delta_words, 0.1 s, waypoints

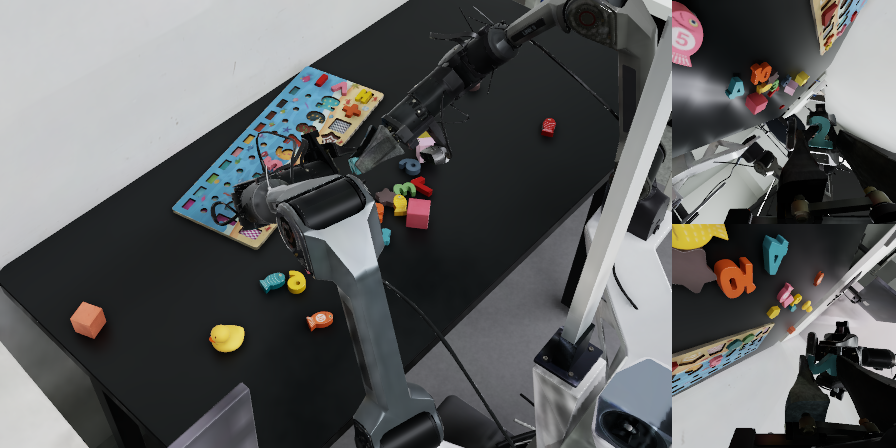R 32 973 981, -74 40 -54, 19 -64 -74, 37. L 14 966 964, 60 39 70, -32 -69 65, 45. Camera 1117, -1 75 66, 100 1 0

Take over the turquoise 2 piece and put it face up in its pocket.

R right 0 tipaway 1 ccw 1 close 37 L down 1 away 2 ccw 1 close 1
